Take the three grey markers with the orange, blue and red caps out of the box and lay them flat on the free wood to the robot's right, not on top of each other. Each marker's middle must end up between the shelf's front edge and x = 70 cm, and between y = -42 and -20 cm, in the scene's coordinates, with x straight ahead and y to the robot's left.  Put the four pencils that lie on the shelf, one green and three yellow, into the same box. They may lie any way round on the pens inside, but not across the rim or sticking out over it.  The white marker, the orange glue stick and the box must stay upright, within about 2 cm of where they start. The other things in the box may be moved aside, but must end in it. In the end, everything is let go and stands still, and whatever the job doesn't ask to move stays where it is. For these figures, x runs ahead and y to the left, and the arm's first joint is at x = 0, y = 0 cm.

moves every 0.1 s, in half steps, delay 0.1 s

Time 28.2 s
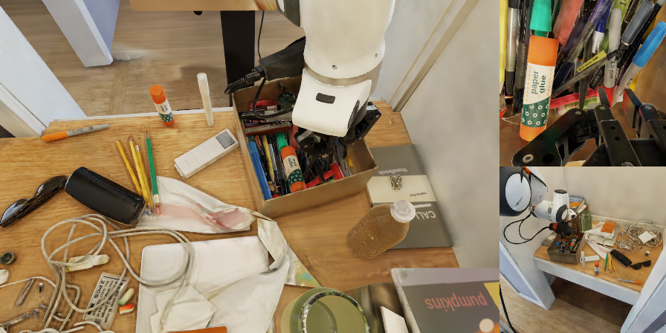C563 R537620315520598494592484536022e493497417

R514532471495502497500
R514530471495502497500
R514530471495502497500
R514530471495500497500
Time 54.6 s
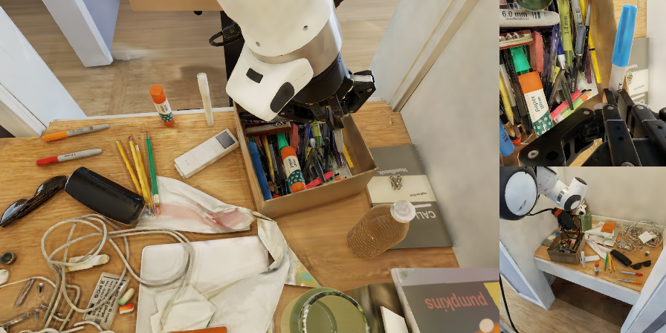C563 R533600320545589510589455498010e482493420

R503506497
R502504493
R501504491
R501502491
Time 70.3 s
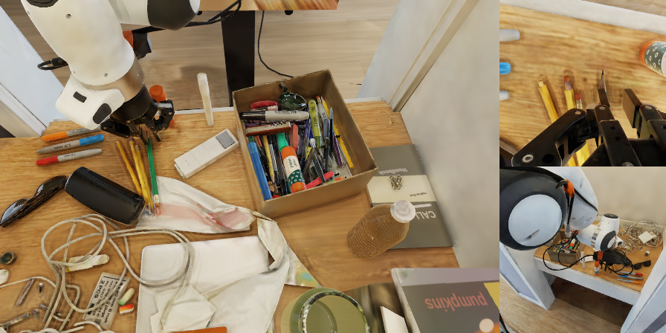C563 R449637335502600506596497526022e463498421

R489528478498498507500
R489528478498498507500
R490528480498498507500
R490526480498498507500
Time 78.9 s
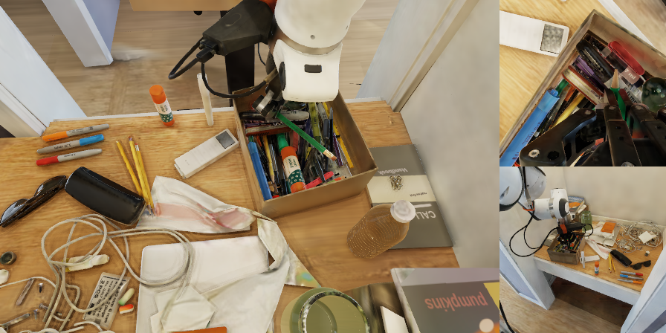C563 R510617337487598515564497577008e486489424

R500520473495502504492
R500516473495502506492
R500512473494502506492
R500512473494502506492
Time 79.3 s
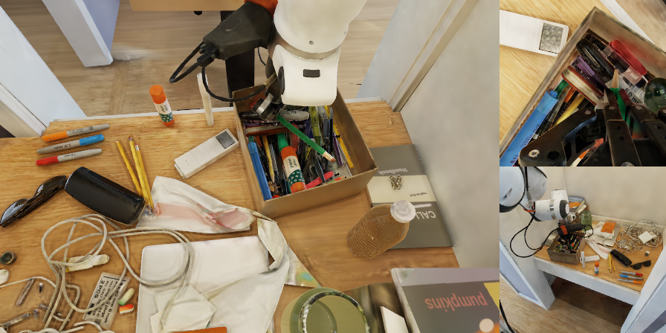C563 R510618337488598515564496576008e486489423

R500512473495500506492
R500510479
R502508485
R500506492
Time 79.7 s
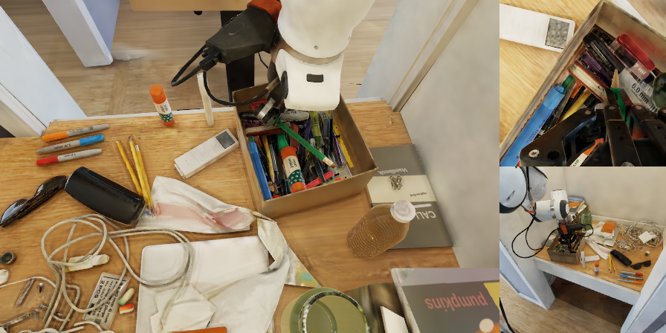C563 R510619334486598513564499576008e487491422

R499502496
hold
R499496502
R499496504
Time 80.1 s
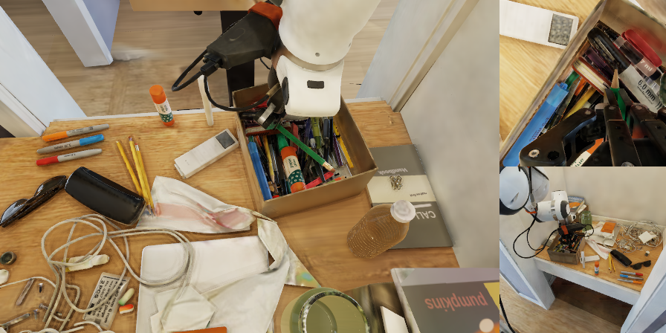C563 R510620333486598513565500576008e487492421

R499496504
R499496504
R499496504
R499496504
R499496504
R499496504
R499496504
R499496504
R499496504
R499496504
R499496504
R499498504
R499498504
R499500504
R499500504
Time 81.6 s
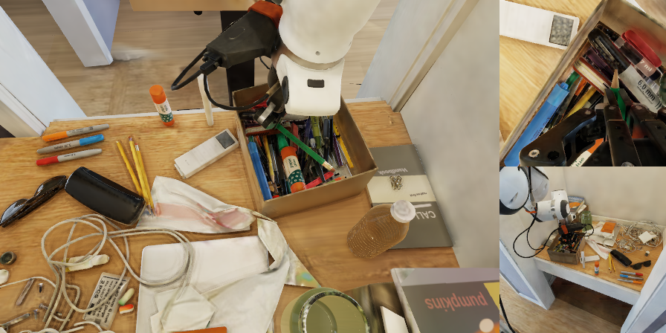C563 R510619333485598513565500576008e487492421

hold
hold
hold
hold
hold
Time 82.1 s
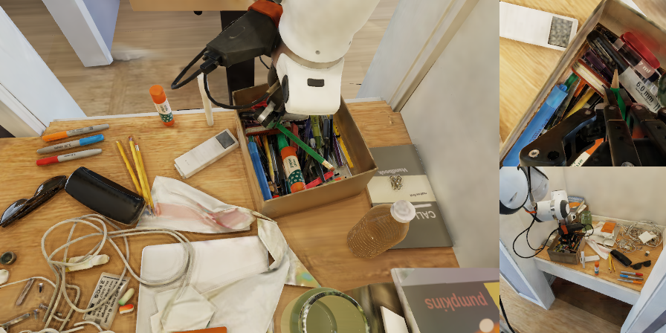C563 R510619333485598513565500576008e487491421

hold
R502500499499500498514
R502500499499500498512
R502500499499500498512
R501500498
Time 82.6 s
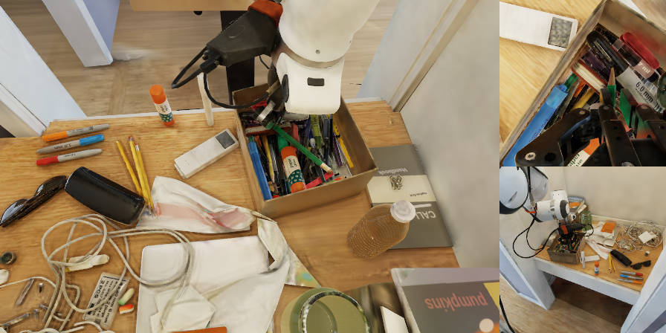C563 R510619334485598513565500576018e487491421

R501502498
hold
hold
hold
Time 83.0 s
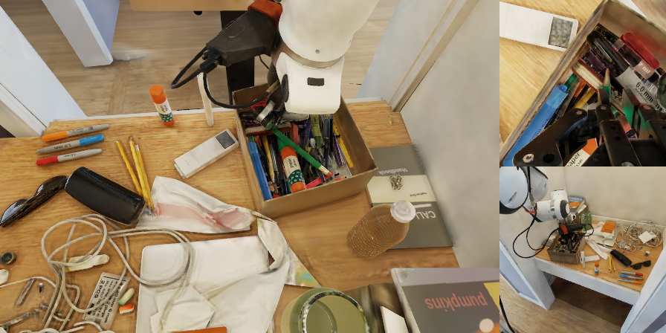C563 R510619333485598513564499576020e487491421

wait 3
R502482499
R502462499
R489438497498502501500
R474418498498504501500
R447426498500508500531
R428440497500510500531
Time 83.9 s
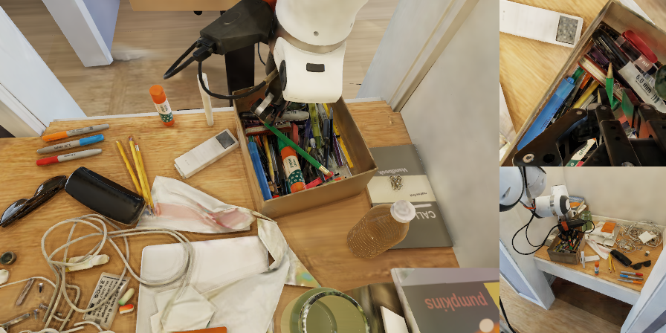C563 R509612331487599511565500576021e486488424

R413462495502512499528
R406480495502512499519
R406492493501512498510
R407498491499514498500
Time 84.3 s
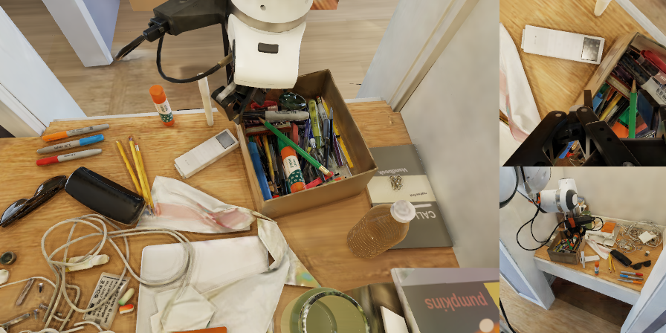C563 R496606329489599510570501572050e482486427

R410502486498514499500
R412506479497512497500
R415514476497512497500
R416520473497512497500
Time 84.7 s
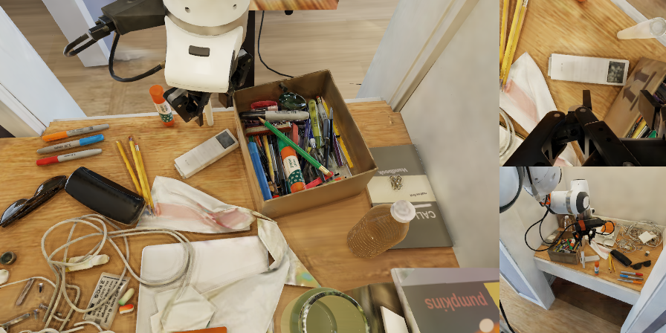C563 R482606328491599510574500567051e478486428

R419530468495512497500
R420538464496512495500
R421544461496510495500
R419548460496510495500
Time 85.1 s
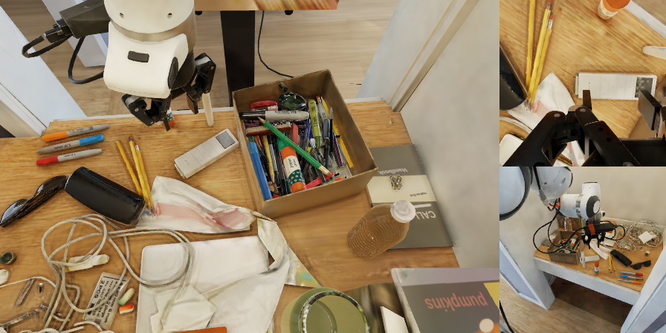C563 R468609327493599508579501562051e474487427

R418548458496510495500
R425546460497510497500
R445538465497508497500
R454534466497506497500
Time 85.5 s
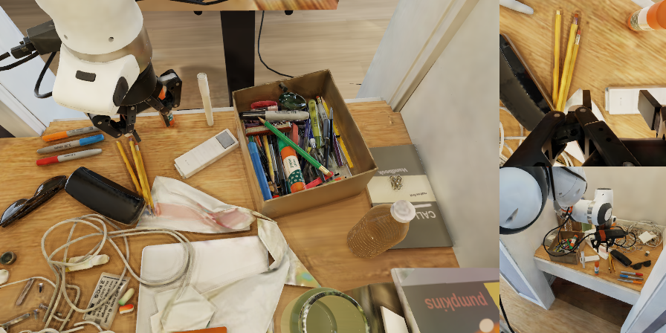C563 R456614324495600507582500558051e469491424

R463530468498506499500
R463526469
R466524473499504498500
R473522475
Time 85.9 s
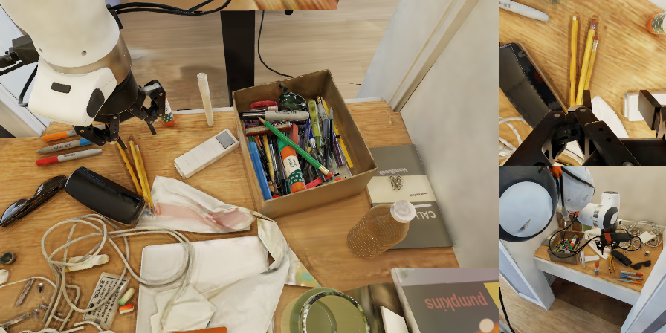C563 R450617322496600505583500555051e466494423

R476522476
R478520477499502498500
R481520479
R479520479500504500500
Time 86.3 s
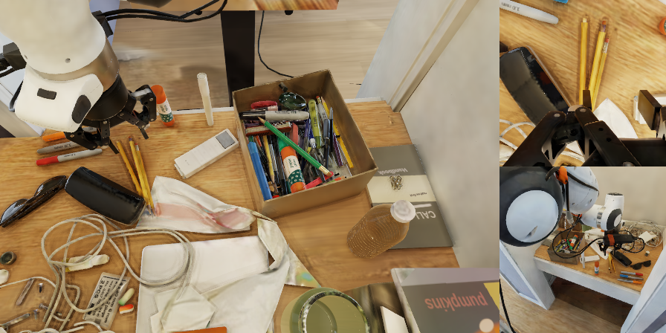C563 R446618321497600505584500554051e464496422

R480520481
R486518481
R490516482
R495514483
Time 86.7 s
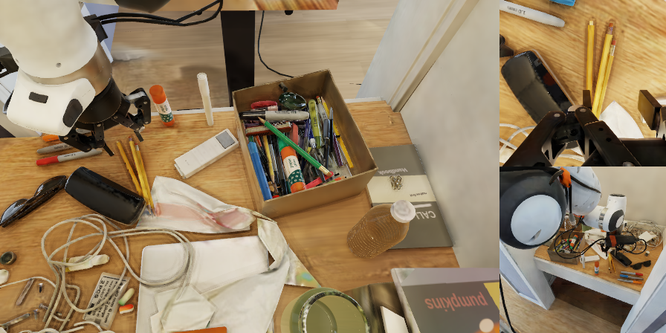C563 R444619320497600505585500553051e464497421

R495512485
R496512487
R496512487
R496512489
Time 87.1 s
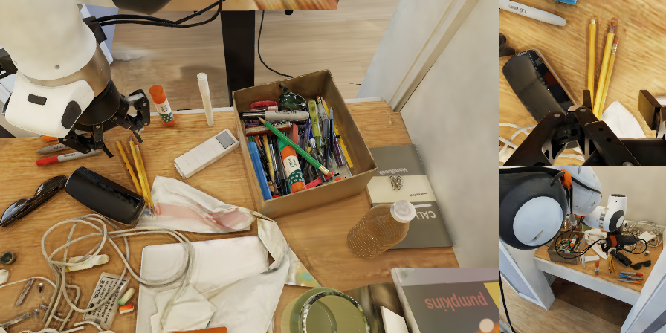C563 R444620320497600505585500553051e463498421

R500510492
R501504496
hold
R501496502
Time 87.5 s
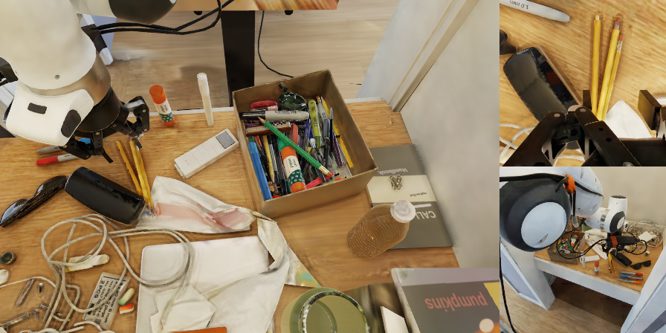C563 R443622318497600505585500552051e463500419

R501496504
R500496506
R500498506
R500498506
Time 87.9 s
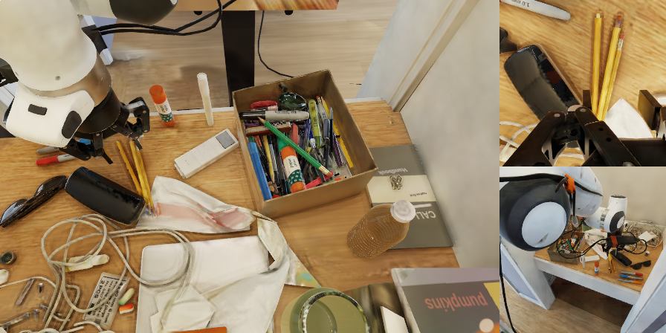C563 R444622318497600505585500553051e464500419

R499498504
R501496504
R501496502
R501496502
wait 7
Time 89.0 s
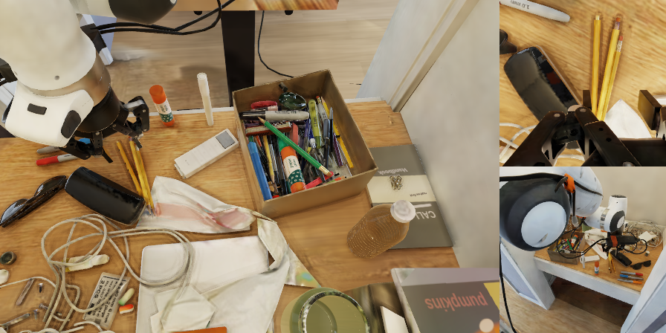C563 R444621318497600505585500553051e464500419

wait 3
R501524502
R501548504
R501566502
R499578496
R496564489
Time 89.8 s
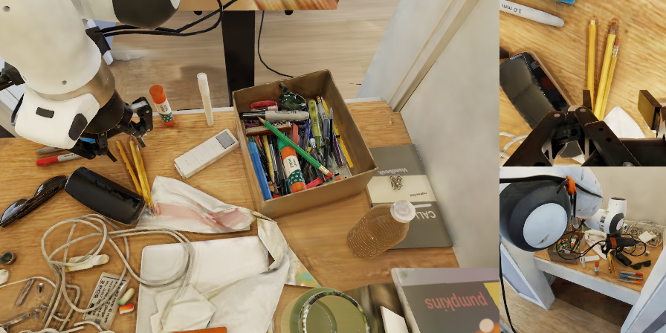C563 R444625320498600507585498553051e463501419

R495558485494500502500
R494550481494500502500
R494538481494500502500
R492534480495500504500
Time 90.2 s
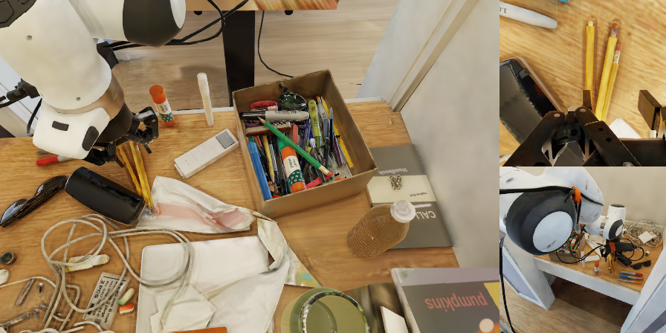C563 R445632321499600508585497553051e463504417

R492530480493500504500
R491530478493500504500
R491532478493500504500
R492534480495500504500
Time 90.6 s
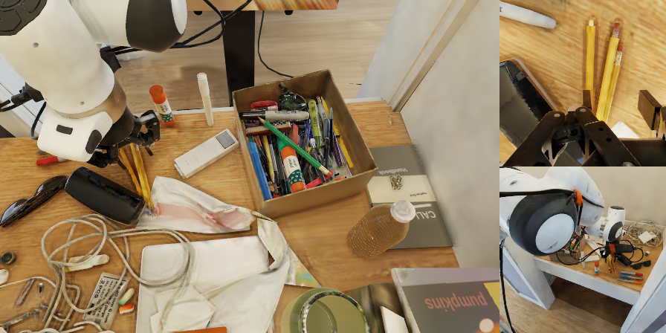C563 R445633321499600507585497553051e462505416

R492534480495500504500
R492534480495500504500
R491534478495500504500
R490534476495500504500
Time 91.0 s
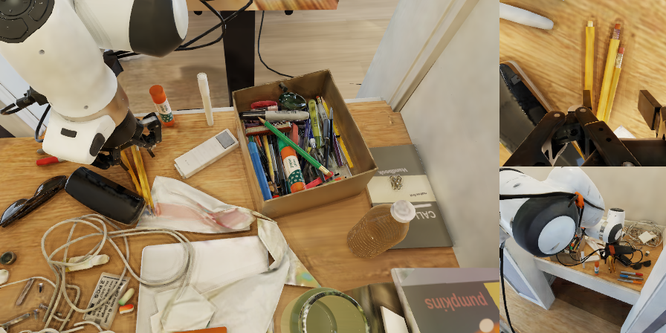C563 R445636321499600507585497553051e462506416

R490534476493500504500
R490530476493500504500
R490526476493500504500
R491522478495498504500
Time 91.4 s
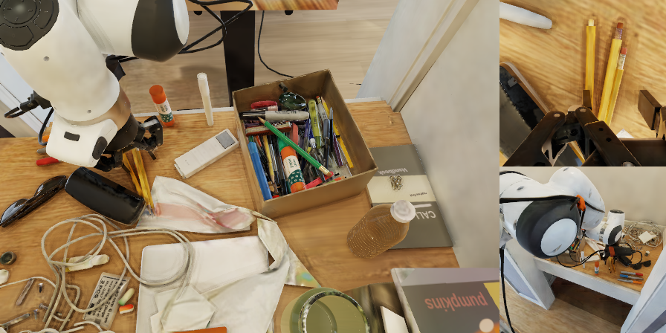C563 R445638321499600507585497552051e462507415

R491522478495498504500
R491522478495498504500
R491522478495498504500
R492520481495498506500
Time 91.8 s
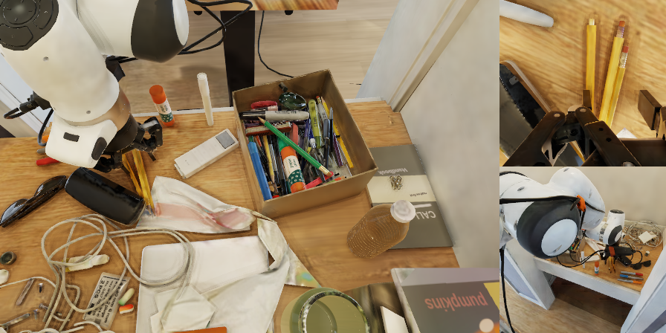C563 R445638320499600506585497553051e462508415

R494520487
R495518491
R496510495
R495506497
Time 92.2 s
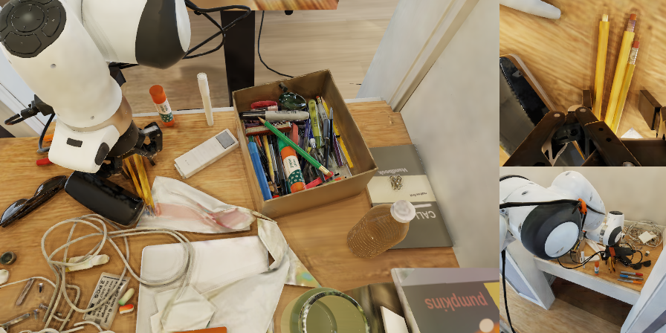C563 R444640319498600505584499554051e462509414

R498506501
R498506501
R498506501
R498500501
R498494501
R498494501500502500460
R499494502500502500460
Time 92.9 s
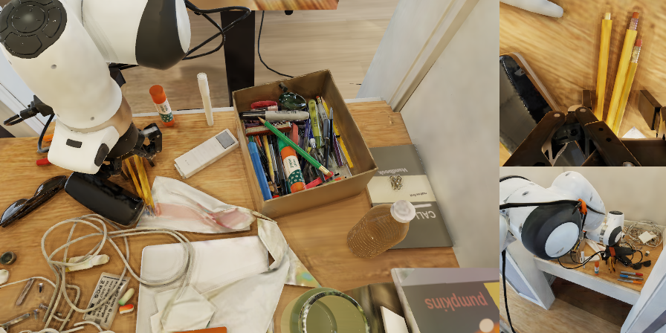C563 R444640318497600504584500554049e462510414

R499496502500502500460
R500498506502502499461
R499494511502502499471
R500492513502504499480
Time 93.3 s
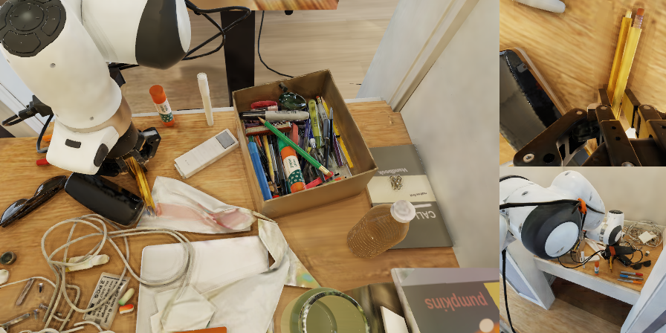C563 R444639317497600504584500554017e462510414

R500492513502504499486
R500494513502502499486
R500482513502502499486
R500470513
R500454513
R500438513
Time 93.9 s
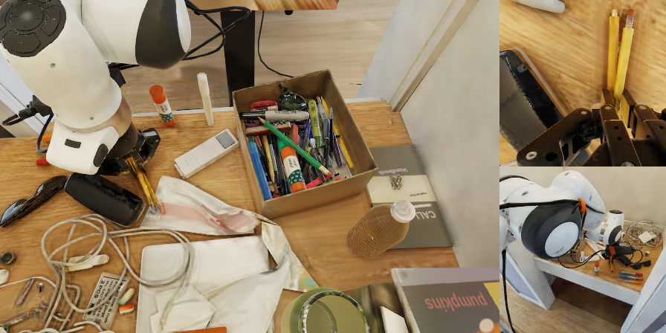C563 R444639317497600504584500554014e462509414

R500416513
R503402518
R506390521
R511386524505502496490
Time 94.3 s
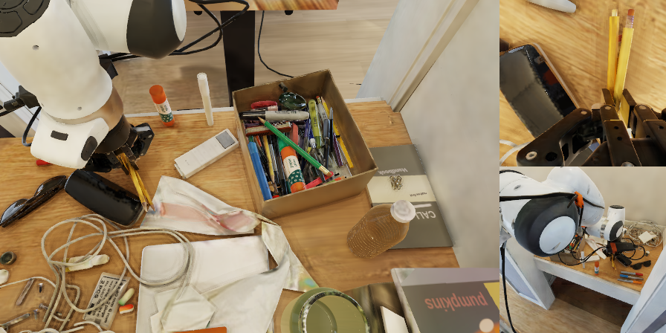C563 R443633316496600503584502553014e463507415

R515386527505502494490
R517388528504502493490
R518390530504500493490
R518390532506500492490
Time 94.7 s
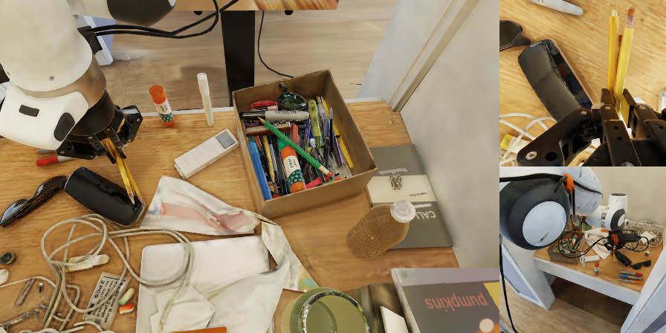C563 R442618315494600503585504553014e464500419

R519392534506498492490
R520392531504498493490
R520400530504498493490
R519410528504498493490
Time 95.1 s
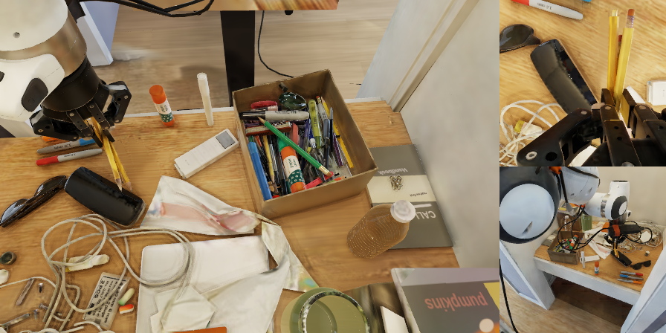C563 R442605315494600503585504552013e466495423

R519436528504498493490
R518456526503498491490
R518472524503498491490
R518478524505496490490
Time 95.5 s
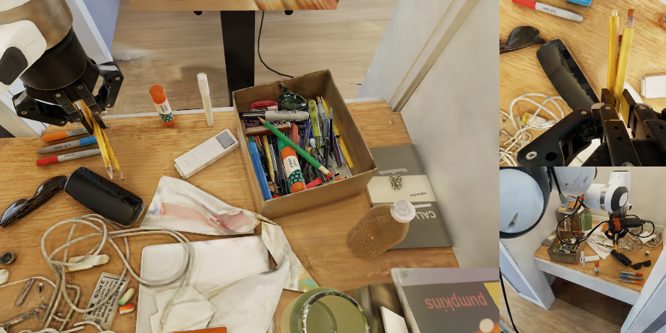C563 R442598316493600503586504552013e467492425

R518480524505496490490
R520480523503496491490
R516478518502498493490
R511482515
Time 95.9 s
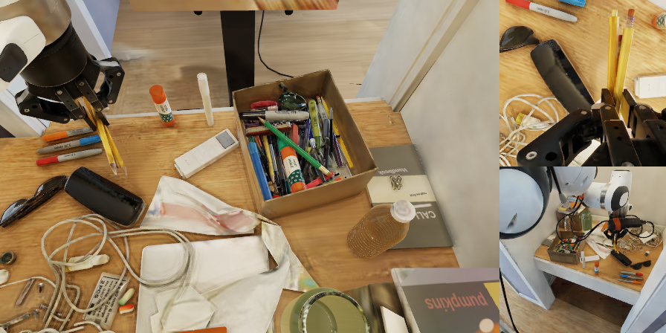C563 R443597317497600504585501552013e467491426

R506490513
R503498510
R501504504
R500504500
